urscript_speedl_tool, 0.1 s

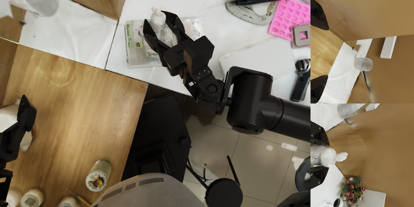R 36 518 185, -45 39 81, 87 1 49, 40. L -338 499 -21, -14 59 79, 98 -1 19, 92. Camera 710, 7 99 -8, 100 -7 0

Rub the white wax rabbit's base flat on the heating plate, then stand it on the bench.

speedl(in_tool([-0.018, 0.104, -0.046, 0.00, 0.00, 0.00]), a=5) # right
rq_move(200) # right
speedl(in_tool([0.000, 0.000, 0.000, 0.00, 0.00, 0.00]), a=5) # left
rq_move(0) # left
